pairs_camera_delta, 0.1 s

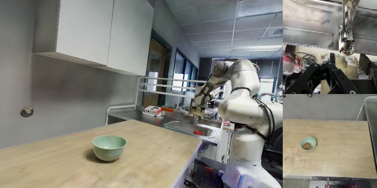R 591 176 1420, 19 76 62, -91 -9 40, 51. Camera 331, 12 -99 -5

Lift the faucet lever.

position x=-13 y=+30 z=+16 rotation rx=+1.6 ry=-4.0 rz=+1.5 grip=-1
